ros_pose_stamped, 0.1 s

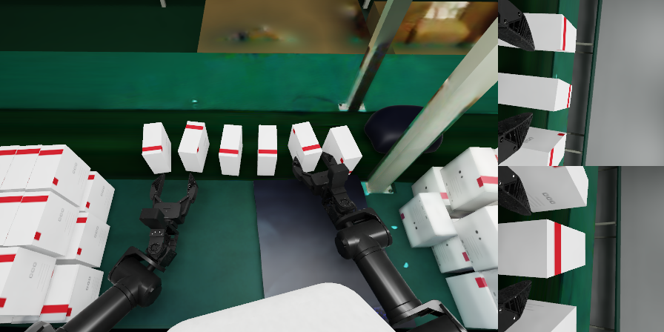R 654 -183 75, 94 24 -24, 24 -97 0, 87. L 553 250 109, 100 -2 -2, -2 -100 8, 83. Camera 152 17 856, 50 0 -87, 1 -100 0
right_pose: {position: {x: 0.6535, y: -0.1834, z: 0.0751}, orientation: {x: -0.781, y: -0.097, z: -0.612, w: 0.075}}
right_gripper: {position: 0.0866}
left_pose: {position: {x: 0.5535, y: 0.2501, z: 0.1090}, orientation: {x: 0.715, y: 0.019, z: 0.698, w: 0.035}}
left_gripper: {position: 0.0829}

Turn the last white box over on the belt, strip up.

right_pose: {position: {x: 0.6163, y: -0.1937, z: 0.0767}, orientation: {x: -0.787, y: -0.098, z: -0.605, w: 0.074}}
right_gripper: {position: 0.0882}
left_pose: {position: {x: 0.5535, y: 0.2501, z: 0.1091}, orientation: {x: 0.715, y: 0.019, z: 0.698, w: 0.035}}
left_gripper: {position: 0.0835}
